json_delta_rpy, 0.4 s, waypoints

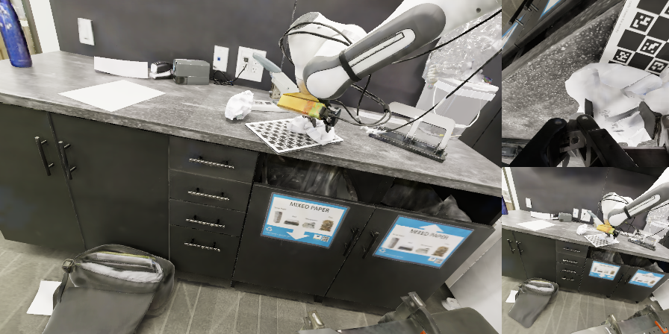R 718 -62 64, 21 -52 -82, 83 54 -13, 50. Camera 28 361 347, 81 -25 -53, -19 -97 17

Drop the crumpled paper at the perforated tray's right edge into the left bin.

{"arm": {"position": {"x": -9.3, "y": 2.4, "z": 52.3}, "rotation": {"roll": 0.4, "pitch": 0.7, "yaw": -0.2}, "grip": 0.12}}
